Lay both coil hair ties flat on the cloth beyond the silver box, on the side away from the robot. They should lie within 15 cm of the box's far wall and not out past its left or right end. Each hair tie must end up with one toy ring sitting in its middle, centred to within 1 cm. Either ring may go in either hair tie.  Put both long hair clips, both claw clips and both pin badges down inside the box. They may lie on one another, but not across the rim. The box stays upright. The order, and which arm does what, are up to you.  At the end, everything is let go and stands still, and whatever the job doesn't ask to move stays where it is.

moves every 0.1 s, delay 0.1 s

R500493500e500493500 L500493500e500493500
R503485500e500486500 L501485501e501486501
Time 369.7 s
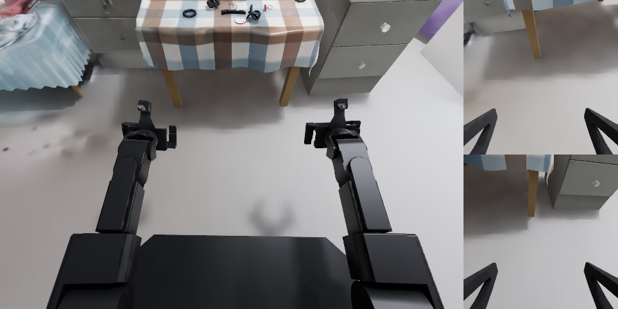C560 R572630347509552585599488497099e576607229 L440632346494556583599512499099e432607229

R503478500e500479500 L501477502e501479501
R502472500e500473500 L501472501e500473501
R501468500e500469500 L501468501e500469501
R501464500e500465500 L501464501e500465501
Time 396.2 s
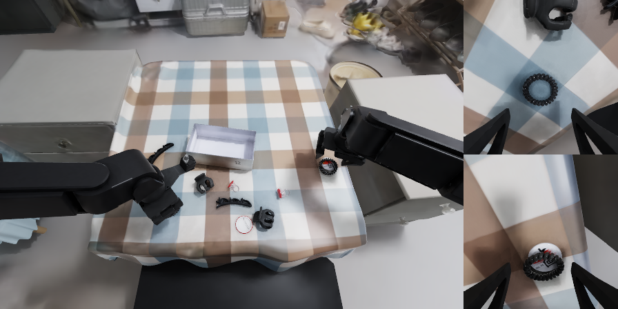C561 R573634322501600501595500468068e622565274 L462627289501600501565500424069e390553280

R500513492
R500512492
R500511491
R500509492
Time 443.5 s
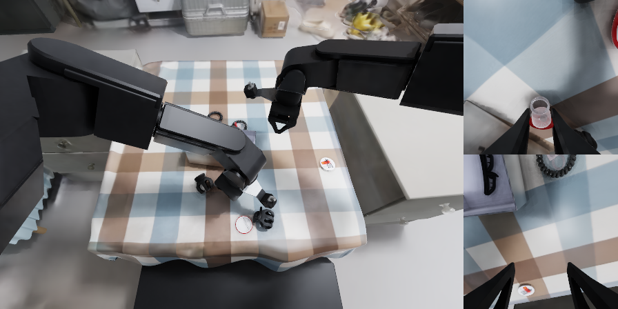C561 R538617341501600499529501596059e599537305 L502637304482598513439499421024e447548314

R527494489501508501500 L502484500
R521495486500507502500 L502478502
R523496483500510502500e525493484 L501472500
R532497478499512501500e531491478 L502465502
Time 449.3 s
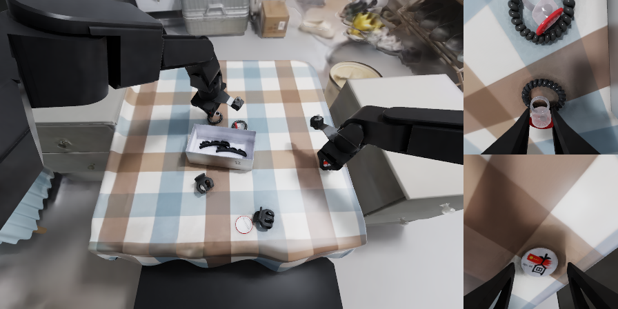C561 R574636321499600500577501564059e626543283 L488633366503599511455511411024e451536317

R501506499 L500505500
R501504499 L499503501
R501503499 L500503500
R500502499
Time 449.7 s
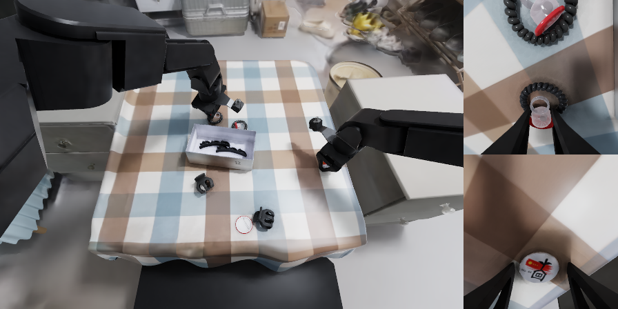C561 R574638321500600500577501564059e625544283 L488635366503599511456511411024e452538317

hold
R500501498500500500461 L499500501501500500514
R500501499500500500461 L499500501501500500509
R500501497500500500474 L499500499500500500507
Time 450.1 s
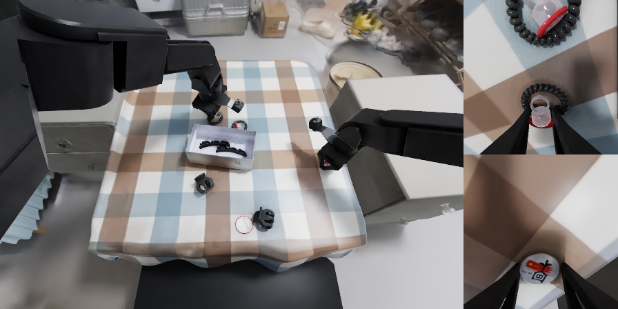C561 R574638322499600500577500564044e625544283 L488635366503599512456512411028e452538317

R500501497500500500479
R500501497499500500479
R500501497499500500479
R500501497
R500501497
R500501497
R500501497
R500501497 L500497500
R500501497 L500493500
R498490498 L500488501
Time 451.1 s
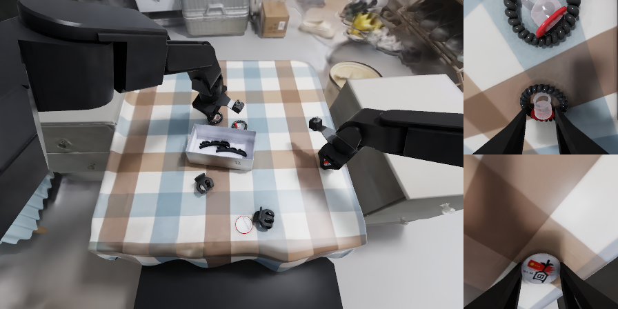C561 R574638322499600500577500564042e625544283 L488636366503599512455512411032e452538317

R496479498 L499483502
R491466501501495501490 L497473501
R487455507503491502490 L495463501
R488451515505483501490e507478500 L494453495501498499528
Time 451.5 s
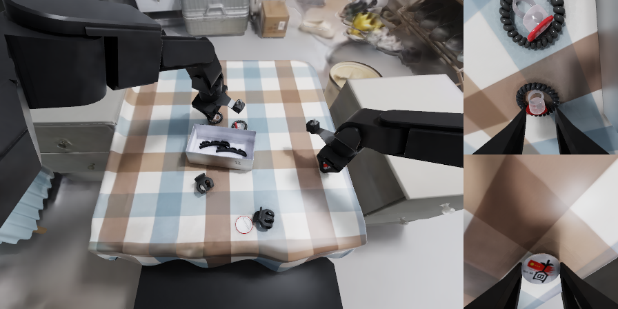C561 R572634318500600496574502567042e625543283 L488631363501599511455510411032e448535317

R484455514504475501490e503479503 L493448487499496499528
R478462514504473502490 L489453472499494498517e446484488
R475463517505473502490 L483460463500492498500e439490482
R468470515504473502490 L480477449498492496500
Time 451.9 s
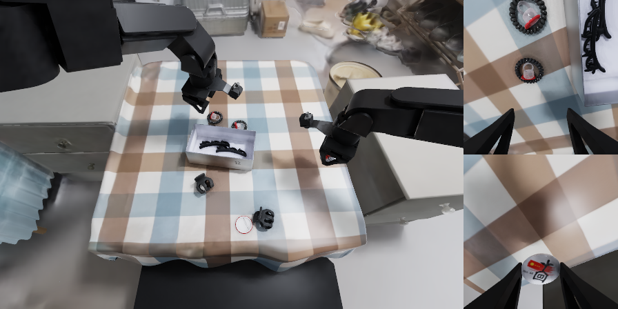C561 R566622319500600496547503588042e625537285 L483614357499599511464510407059e433528314

R466478513504472501490 L478492442497493498500
R466484514504472501490 L481497437496493498500
R468487516504473500490 L481499436495493499500
R469488518504474500490 L480499437496492499500
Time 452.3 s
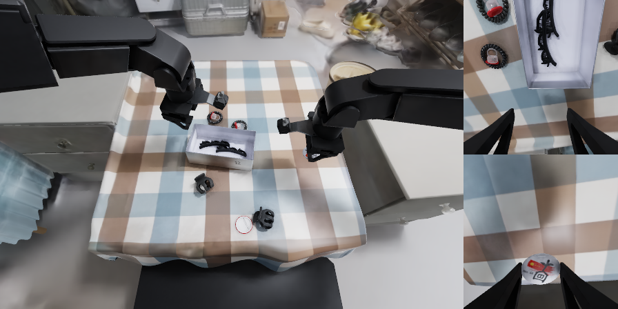C561 R553618319500600496506504600042e617535294 L474610337500600509479508403059e411528305

R467488517504474500490 L478499438496492499500e459509467
R468488518504474500490 L477499436495492498500e460509465
R467489517503474501490 L479499438496491497500
R468489518504474500490 L481495445497492498500
